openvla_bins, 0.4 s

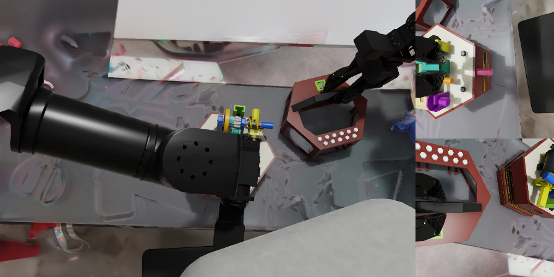R 299 -106 868, -49 39 78, -25 -92 30, 18. L 52 69 751, 3 11 99, -99 -12 4, 9. Camera 914, 0 -31 -95

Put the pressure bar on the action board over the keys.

128 128 128 128 128 128 0 128 126 129 128 128 128 67
